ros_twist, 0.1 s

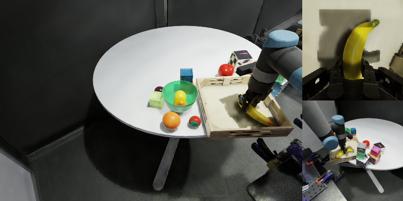R 413 29 35, 1 0 -100, -13 -99 0, 31. Camera 142 553 587, 65 -26 -71, -44 -89 -8

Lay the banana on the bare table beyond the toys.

twist: {linear: {x: -0.004, y: 0.001, z: 0.000}, angular: {x: 0.00, y: 0.00, z: 0.00}}
gripper: {position: 0.000}
